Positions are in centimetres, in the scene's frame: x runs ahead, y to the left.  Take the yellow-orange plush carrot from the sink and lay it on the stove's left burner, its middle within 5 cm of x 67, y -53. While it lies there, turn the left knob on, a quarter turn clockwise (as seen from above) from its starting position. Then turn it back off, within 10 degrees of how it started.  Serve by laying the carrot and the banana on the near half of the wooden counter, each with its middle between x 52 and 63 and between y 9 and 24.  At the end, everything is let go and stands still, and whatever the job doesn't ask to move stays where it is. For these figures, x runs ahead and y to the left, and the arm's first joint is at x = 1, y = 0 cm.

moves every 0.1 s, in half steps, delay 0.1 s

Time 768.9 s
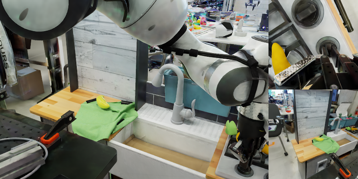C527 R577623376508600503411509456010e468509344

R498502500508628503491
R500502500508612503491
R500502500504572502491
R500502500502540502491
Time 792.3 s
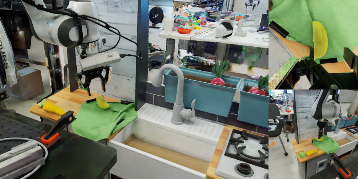C527 R465615465507599508411510455054e417468393

R514508512500512504500
R512508513500510504500
R506508513500508504500
R499508512498506504500
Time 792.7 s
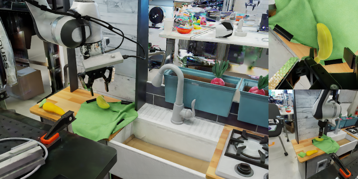C527 R468615465506599509410510458054e418469393

R495506513
R495506511
R493506511
R495506509
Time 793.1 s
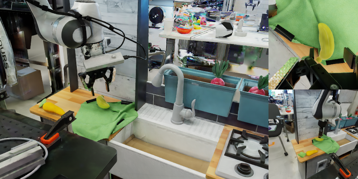C527 R469616466506599510409510459054e418470393

R495506507
R497504504
hold
hold
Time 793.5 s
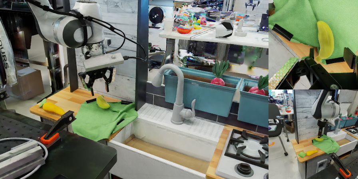C527 R468616467505599509409508460054e419471393

hold
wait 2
R502516500
R502532502
R504544502
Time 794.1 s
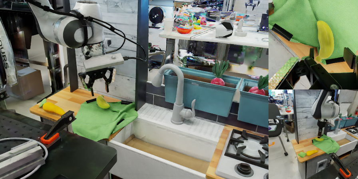C527 R468617467505600508409508460054e419472394

R504548503
R505546507
R507538509
R507526511
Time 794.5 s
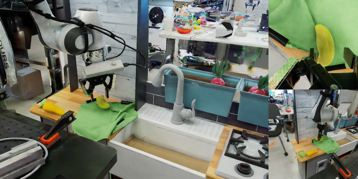C527 R468623466504600507409507460054e419476395

R507520511
R507518511
R509518509
R509520509
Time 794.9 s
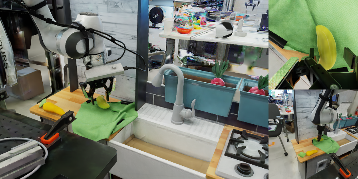C527 R468627467504600507409507460054e419480396

R507518507
R507512507
R507508507
R507504507
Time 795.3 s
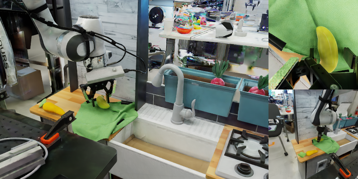C527 R468629467504600506409507460054e420482396

R507502507
R507500505
R504500503
hold
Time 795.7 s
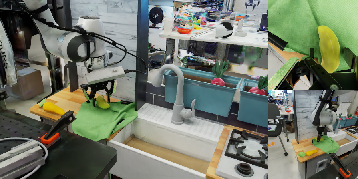C527 R469629467504600508408507461054e420482396

hold
hold
hold
hold
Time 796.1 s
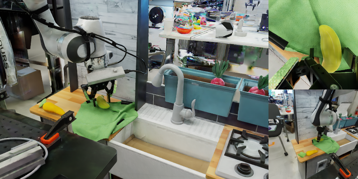C527 R469629468505600509408508461054e421483396

hold
R500500498500498498460
R500500498500498498460
R500500498500498500460
R498500496500498500460
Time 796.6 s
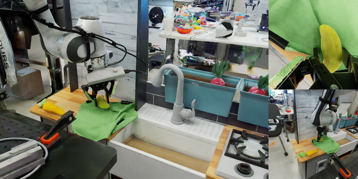C527 R469629468505599509408508461037e421483396

R498500496500498500467
R498500496500500500471
R498500496498500500472
R498500496498500500472
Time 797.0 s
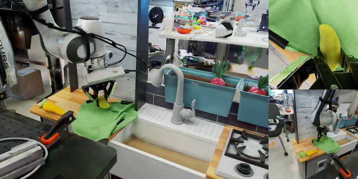C527 R469629468505599509409508460028e421482396

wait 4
R495472495
R493446493
R471418493498486500490
R449394496498474500490
R423404499498462500490
R405422499498454502490
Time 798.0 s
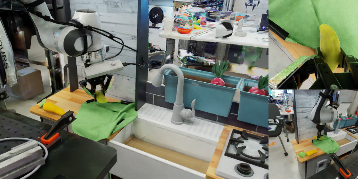C527 R465622469505599510412509453028e419476395

R397446498498450502490
R401462498498446500490
R407474499500446500490
R410480505502446500490
